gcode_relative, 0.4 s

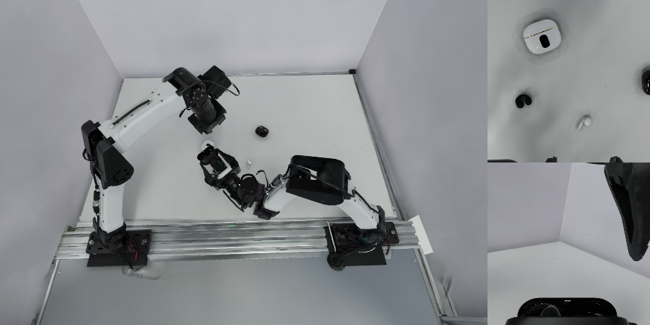R 227 93 152, 77 63 13, 60 -78 18, 68. L 320 82 207, 25 -11 -96, 59 -77 25, 33. Camera -197 -12 876, 49 0 -87, -3 -100 -2

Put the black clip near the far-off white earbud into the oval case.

T1 G91 G1 X-44.6 Y11.8 Z5.3 A1.5 B0.4 C5.8 S57.3
T2 G91 G1 X-13.6 Y7.6 Z-35.9 A-3.1 B7.4 C3.4 S37.8
